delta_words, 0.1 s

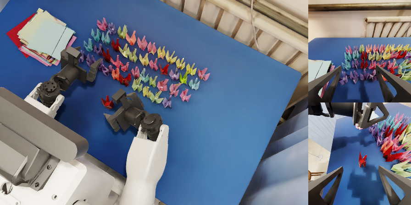R -137 1134 295, -66 59 47, 66 16 73, 90. L -235 1101 477, 48 37 79, 85 1 -52, 89. Camera 1233, 0 96 26, 100 0 0

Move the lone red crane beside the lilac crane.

R left 6 near 1 tipnear 1 ccw 3 close 1 L down 2 near 1
